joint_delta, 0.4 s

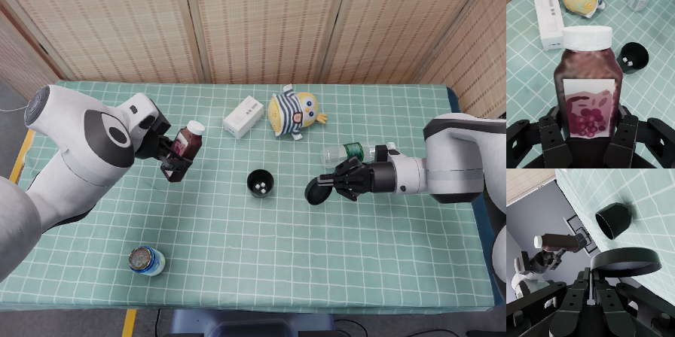R joints -27 27 4 -127 65 92 -77, 464 -203 155, 3 98 -19, -56 -14 -82, 3. L joints -11 3 8 -136 -45 141 40, 526 157 194, 15 -45 -88, -81 -57 15, 56. Camera 205 -24 865, 38 0 -92, -2 -100 -1

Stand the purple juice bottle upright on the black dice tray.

R504481469471523567683497 L470468459436232537735460
